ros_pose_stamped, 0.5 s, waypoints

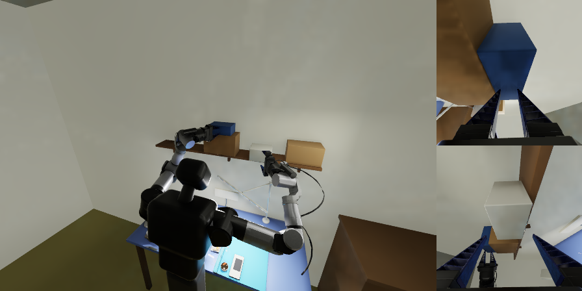R 475 -325 686, 90 44 0, -1 0 -100, 103. L 528 9 836, 90 -43 0, 0 0 100, 39. Camera -552 -384 1150, 88 32 -35, 34 -94 0
right_pose: {position: {x: 0.4746, y: -0.3248, z: 0.6858}, orientation: {x: -0.599, y: 0.378, z: -0.373, w: 0.599}}
right_gripper: {position: 0.1034}
left_pose: {position: {x: 0.5284, y: 0.0087, z: 0.8356}, orientation: {x: 0.597, y: 0.378, z: 0.379, w: 0.597}}
left_gripper: {position: 0.0385}

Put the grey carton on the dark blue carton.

right_pose: {position: {x: 0.4749, y: -0.3247, z: 0.6860}, orientation: {x: -0.599, y: 0.378, z: -0.373, w: 0.599}}
left_pose: {position: {x: 0.4982, y: 0.0392, z: 0.8335}, orientation: {x: 0.598, y: 0.378, z: 0.379, w: 0.596}}
left_gripper: {position: 0.0630}
